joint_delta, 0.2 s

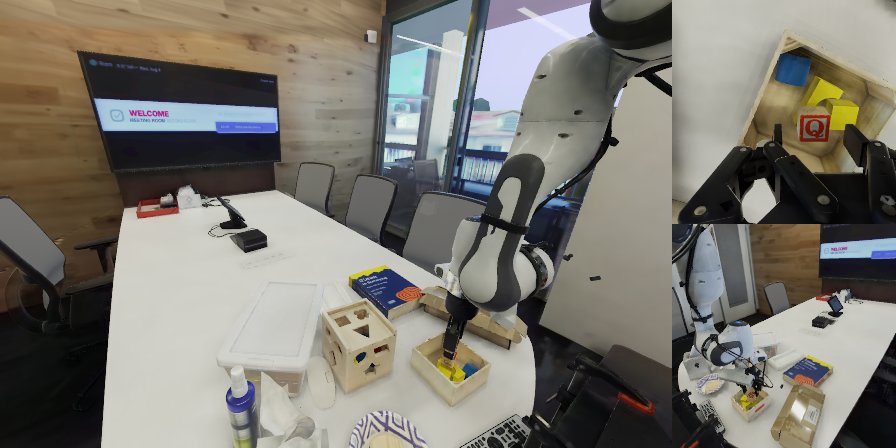R joints -5 36 0 -144 0 181 -27, 419 -34 82, 0 0 -100, -35 94 0, 60. Camera 165 500 597, 77 -53 -35, -56 -83 2

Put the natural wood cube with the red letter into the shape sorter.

R506523499512502512504499
